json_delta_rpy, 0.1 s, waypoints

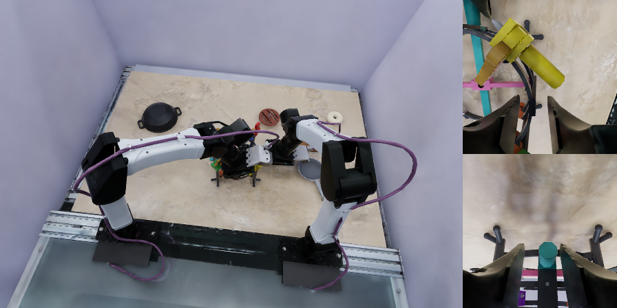R 315 -139 43, -1 23 -97, -100 -10 -1, 42. L 218 -41 112, 6 -48 -87, -99 -12 0, 34. Camera -118 -37 864, 47 3 -88, 10 -99 2

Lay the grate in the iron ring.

{"right": {"position": {"x": -5.4, "y": -7.1, "z": 9.6}, "rotation": {"roll": -0.2, "pitch": 0.4, "yaw": 0.5}}, "left": {"position": {"x": 0.0, "y": 0.5, "z": 9.0}, "rotation": {"roll": -1.0, "pitch": -0.2, "yaw": 0.3}}}
